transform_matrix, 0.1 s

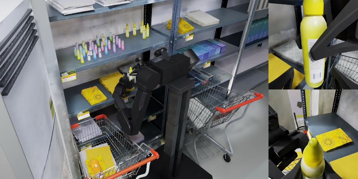R 336 71 272, 42 85 -31, 90 -45 0, 28. L 332 78 227, 41 -91 -1, -91 -41 -1, 58. Camera -904 1084 1214, 63 -53 -56, -65 -76 0
right matrix: 0.139 0.895 0.424 0.336 0.274 -0.446 0.852 0.071 0.952 -0.002 -0.307 0.272; gripper: 0.028
left matrix: -0.001 -0.912 0.409 0.332 -0.015 -0.409 -0.912 0.078 1.000 -0.007 -0.013 0.227; gripper: 0.058

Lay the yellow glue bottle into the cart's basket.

right matrix: 0.139 0.895 0.424 0.336 0.275 -0.446 0.852 0.072 0.952 -0.002 -0.308 0.272; gripper: 0.000
left matrix: 0.001 -0.917 0.400 0.334 -0.005 -0.400 -0.917 0.066 1.000 -0.001 -0.005 0.228; gripper: 0.060
